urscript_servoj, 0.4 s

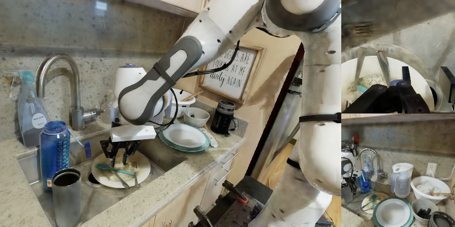R joints 10 19 12 -129 -1 148 39, 498 211 191, -3 6 -100, 31 95 4, 36. Camera 39 533 652, 58 -71 -40, -71 -68 17
servoj([0.1725, 0.3379, 0.2058, -2.2549, -0.0185, 2.5824, 0.6837])
rq_move(149)

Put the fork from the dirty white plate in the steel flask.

servoj([0.0420, 0.5762, 0.1623, -2.1438, 0.0782, 2.5915, 0.6534])
rq_move(151)
